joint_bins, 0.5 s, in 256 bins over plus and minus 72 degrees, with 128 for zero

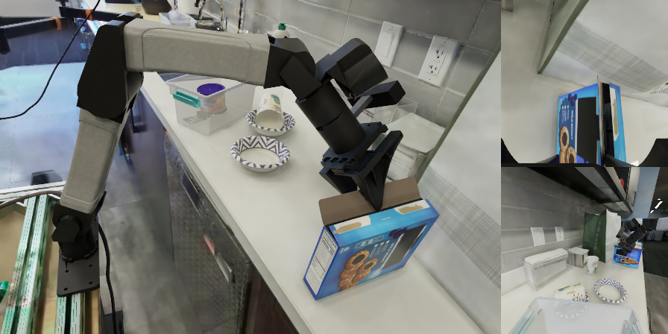R joints -21 112 109 -43 8 -36, 455 -229 140, 59 -39 -70, 2 -87 50, 53. Camera 111 -522 463, 35 75 -56, 92 -37 9

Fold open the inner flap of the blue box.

126 133 147 114 126 127 255
